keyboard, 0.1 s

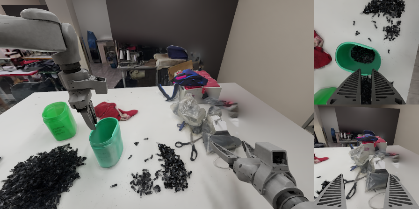R 281 415 335, -2 36 93, 100 1 1, 119. L -278 373 409, 0 100 0, 23 0 -97, 29. Base. Camera 628, 0 55 83, 100 1 0

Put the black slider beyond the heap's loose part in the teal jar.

R> x1 B 5 -2 -0.1
